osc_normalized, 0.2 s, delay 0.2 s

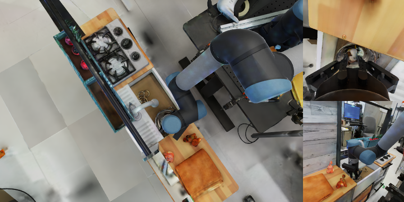R 621 52 60, -9 -11 -99, 93 35 -12, 32. Camera 750 94 1411, -8 -13 -99, -85 52 0

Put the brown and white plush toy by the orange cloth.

[0.000, 0.000, -0.003, 0.000, 0.000, 0.000, 0.25]
